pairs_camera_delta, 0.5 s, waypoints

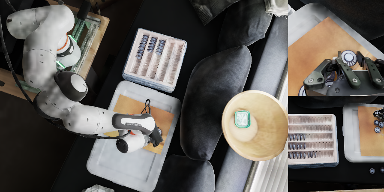R 84 207 1356, 54 -5 84, 40 89 -20, 42. Camera 1200, 0 -22 -98

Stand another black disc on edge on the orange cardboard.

position x=-27 y=-28 z=-45 rotation rx=-13.0 ry=-0.5 rz=-28.8 grip=-40
